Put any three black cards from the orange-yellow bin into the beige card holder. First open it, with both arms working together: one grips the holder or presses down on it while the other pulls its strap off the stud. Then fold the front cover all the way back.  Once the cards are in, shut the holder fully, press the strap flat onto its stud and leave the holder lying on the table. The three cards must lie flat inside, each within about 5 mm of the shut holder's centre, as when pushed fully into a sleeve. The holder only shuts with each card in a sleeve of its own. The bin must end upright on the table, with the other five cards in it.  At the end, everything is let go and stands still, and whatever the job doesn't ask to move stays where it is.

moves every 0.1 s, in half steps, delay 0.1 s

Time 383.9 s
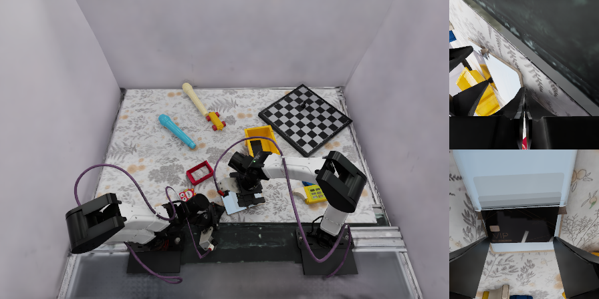C559 R526740338480598494475500597085 L500743323573567512434574491000

hold
R500496500
R502494500
R504494501
R508494502
R510492502
R512492503
R514492501
R514492501
R512492501
R512492501
R510492500
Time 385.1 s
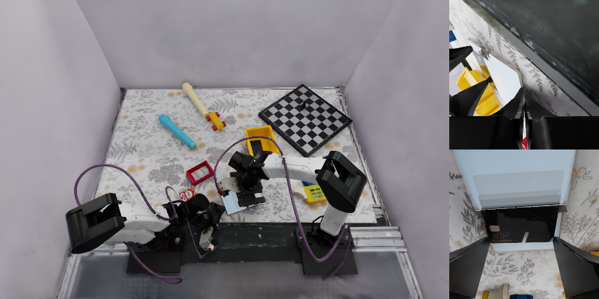C559 R526740338480598494475501597085 L500743323573567512434574491000

R511492498
R511492498
R511492498
R509496498
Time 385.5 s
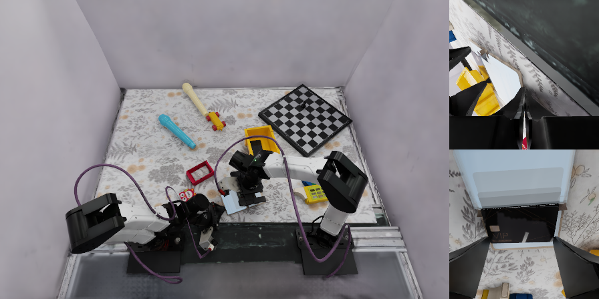C559 R526739339479598495475500597085 L500743323573567512434574491000

R507502495
R506508493
R506508493
R503506495
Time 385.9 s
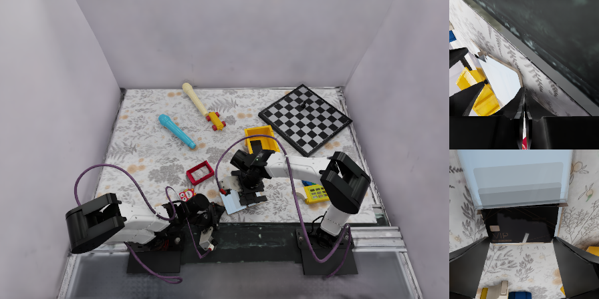C559 R527738339479598495474500597085 L500743323573567512434574491000

R500504498
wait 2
R502502500
R503502503
R505502503
R507500506
